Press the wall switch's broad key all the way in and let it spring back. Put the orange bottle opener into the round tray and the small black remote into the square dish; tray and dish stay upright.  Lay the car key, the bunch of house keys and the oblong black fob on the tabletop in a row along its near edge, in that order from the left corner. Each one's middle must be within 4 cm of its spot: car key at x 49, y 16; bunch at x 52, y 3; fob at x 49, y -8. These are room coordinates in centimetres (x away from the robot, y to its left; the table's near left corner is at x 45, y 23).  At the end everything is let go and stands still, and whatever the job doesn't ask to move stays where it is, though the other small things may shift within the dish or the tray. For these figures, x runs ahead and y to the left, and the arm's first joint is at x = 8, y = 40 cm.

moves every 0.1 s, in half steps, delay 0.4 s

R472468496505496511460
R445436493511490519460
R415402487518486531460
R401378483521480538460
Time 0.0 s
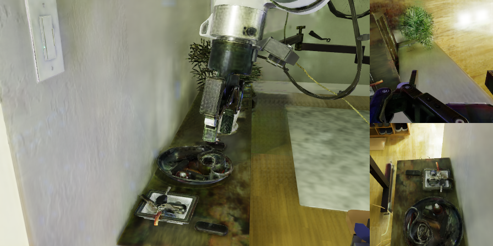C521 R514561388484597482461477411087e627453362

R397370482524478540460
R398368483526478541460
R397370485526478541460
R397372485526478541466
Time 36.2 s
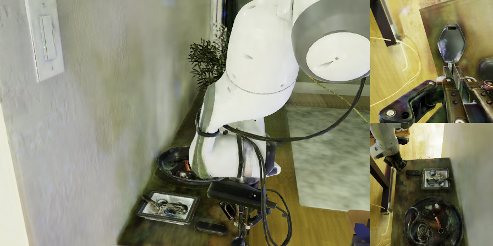C521 R538651440503600500410503544008e547502362

R482504502498502506492
R484502502
R487500501
R491498499
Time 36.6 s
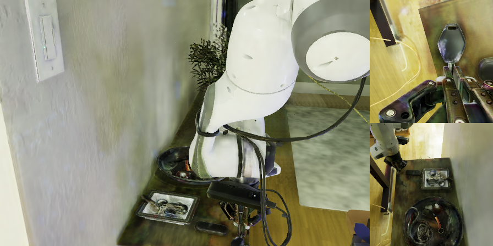C521 R537651440503600501410502544008e547502362

R495496497
R498494496
R501494496
R501494496
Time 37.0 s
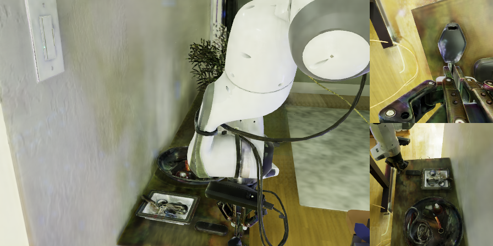C521 R535652441501600500411501545008e547502364

R501494496
R501494496
R501494496
R502494497
R504494498
R504494498
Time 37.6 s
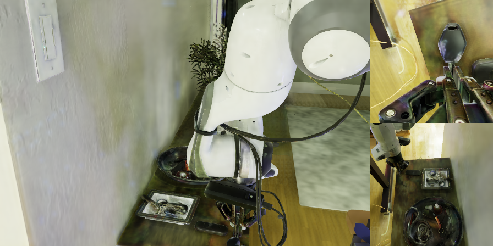C521 R535652441500600500411500545008e547502365

R506496499
R504496501
hold
hold
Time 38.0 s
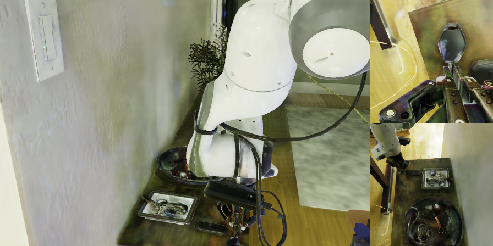C521 R534652440500600500411500545008e547502365

hold
hold
R501500503501500498515
R501500503501500498515
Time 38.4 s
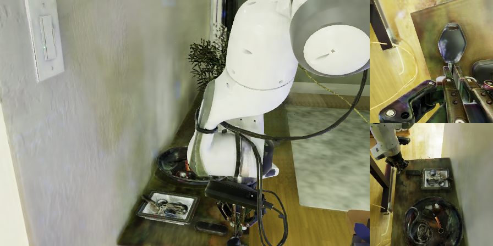C521 R535652440500600499411500545008e548501365

R501500503501500498515
R500500500501500498506
hold
hold
hold
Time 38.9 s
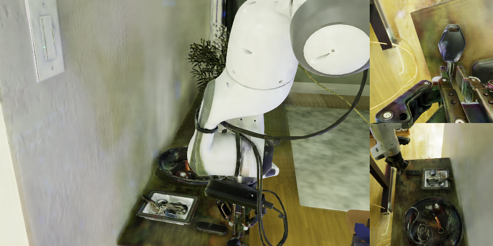C521 R535651440500600500411500545020e548501365

hold
R503502502
R503502502
R503502502
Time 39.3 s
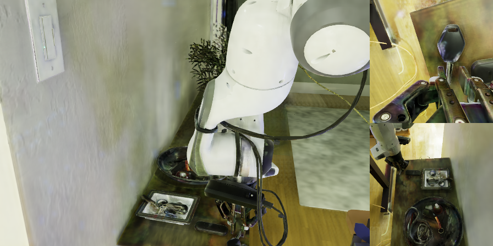C521 R535651440500600500411500545023e548501364

R502474501500496500500
R502446501503494499500
R489422505506478502506
R476404501507466504506
R451418509507454507505
R433438518507448507500
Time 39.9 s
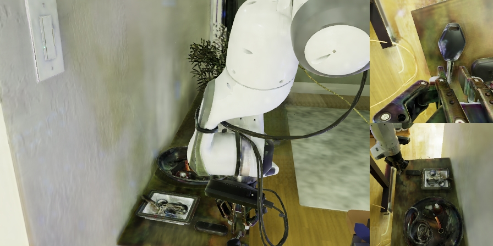C521 R535650441501600501410500544023e548500364

R449464516504460505500
R442482526504458505500
R431494536507454504500
R440498533507462504500
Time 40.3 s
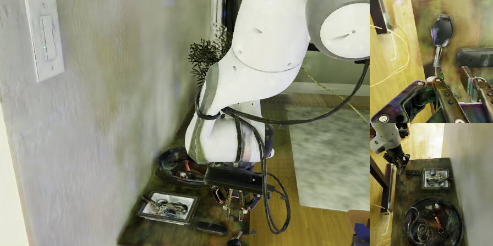C521 R531639443500600506404498529029e551495360

R431504543507460504500
R425510549509454504500
R438514540508462503500
R430516545508460503500
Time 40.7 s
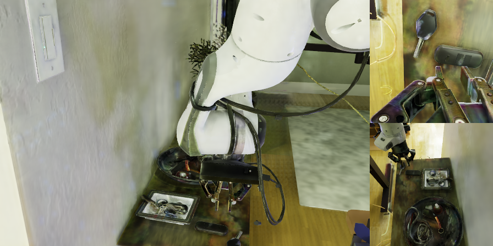C521 R523635446497600509401496510029e552493360

R423518548509454501500
R435516541508462503500
R428518544508460503500
R421518546509454504500
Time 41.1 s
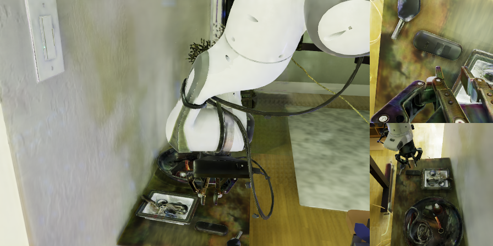C521 R514634451493599512401494491029e551495362

R435516541508462503500
R428516544508460503500
R420516548508454503500
R433518540507462504500
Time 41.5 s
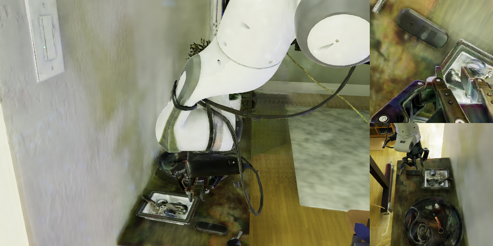C521 R506634455490598515404495473029e549499364

R426518543507460504500
R421518546509454504500
R434518538508462503500
R430518540508462503500
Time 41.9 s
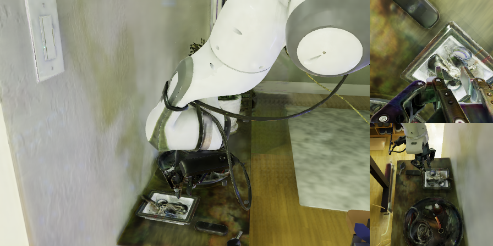C521 R496634460487598517411495455029e548502368

R434520538508462503500
R433520537507462504500
R448520528503472502500
R454518527502474504500
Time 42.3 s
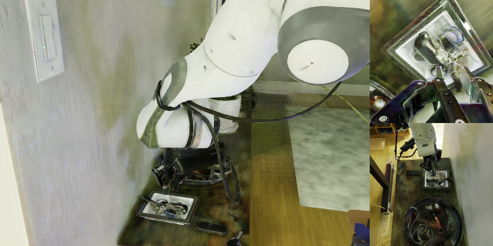C521 R487634465482597518421497439029e547506372

R459518523501476503500
R459518519501478503500
R463518516501480503500
R468518512499480502500
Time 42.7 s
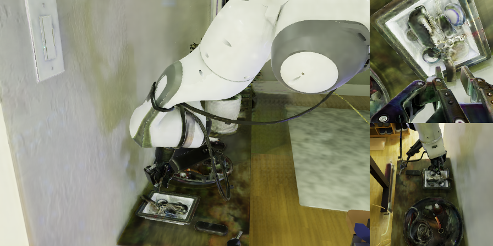C521 R480634470479596519430499429029e546510376

R469518511499482502500
R472518510499482502500
R472518510497482501500
R476518508496486502500
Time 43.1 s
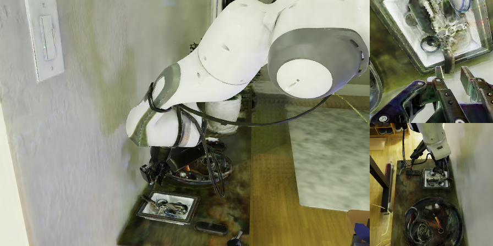C521 R476634472477595520436500423029e546513378

R482518505494488501500
R486518503494490501500
R488518500494492501500
R489516498494492501500
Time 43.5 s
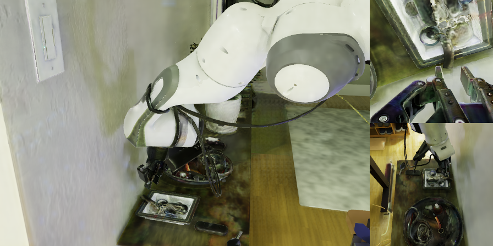C521 R473634474476595520440502420029e546514379

R491516496494492501500
R493514500494494501500
R496510502
R496504502
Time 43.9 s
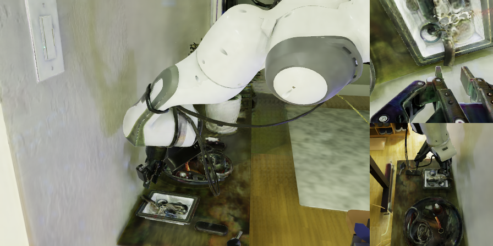C521 R472634475475595520442502419029e546515381

R498502499
R498500496
R501500496
hold
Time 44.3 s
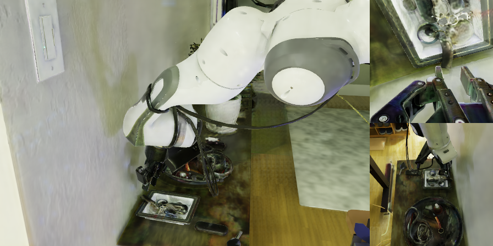C521 R471636475474595517444499417029e546516383

hold
hold
hold
hold
